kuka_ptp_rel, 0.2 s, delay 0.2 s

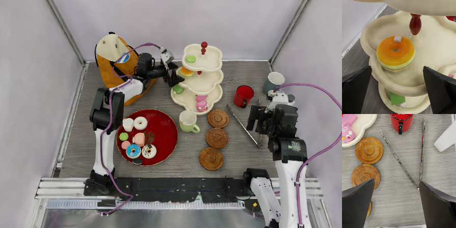R joints -5 37 51 -49 0 0, 213 -320 233, 82 -7 -57, -8 -100 0, 71. L joints -20 127 91 24 48 8, 518 -9 170, 36 -92 -14, -93 -37 2, 83. Camera -176 13 961, 50 2 -87, 1 -100 -2

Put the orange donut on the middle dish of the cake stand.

R: GRIP(72.2)
L: PTP_REL {A1 0.03, A2 0.17, A3 0.43, A4 -0.40, A5 0.26, A6 -0.01}
L: GRIP(83.7)
